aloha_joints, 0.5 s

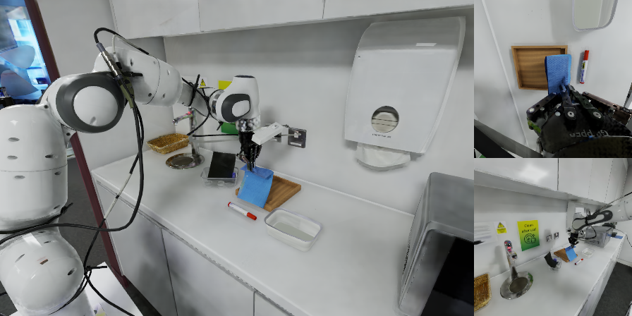R joints 8 15 -10 -97 5 118 -94, 662 -10 155, 11 0 -99, -99 -1 -11, 9. Camera 28 -549 569, 66 64 -41, 69 -72 -2
[0.132, 0.266, -0.173, -1.694, 0.079, 2.064, -1.647, 0.10]

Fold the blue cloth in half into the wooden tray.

[0.097, 0.557, -0.172, -1.327, 0.124, 1.997, -1.665, 0.00]
